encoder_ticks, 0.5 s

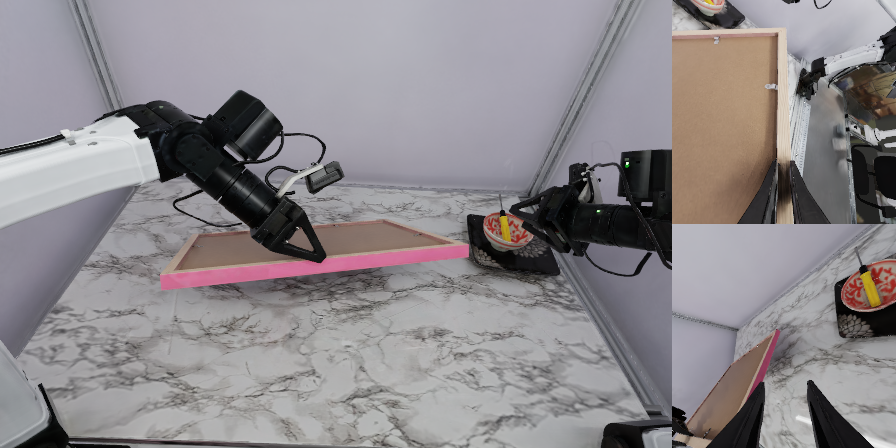R joints 6 62 54 -26 -23 39, 328 -306 249, 72 46 -52, -5 -72 -70, 42. L joints -44 95 93 -56 43 4, 199 41 272, -19 -76 -62, -82 -24 53, 14. Camera -167 24 640, 76 -2 -65, 1 -100 4
2116,2758,2660,1748,1790,2496,42,1550,3129,3108,1409,2537,2088,14

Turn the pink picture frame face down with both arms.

2156,2872,2763,1629,1875,2398,36,1470,3120,2954,1544,2537,2145,0
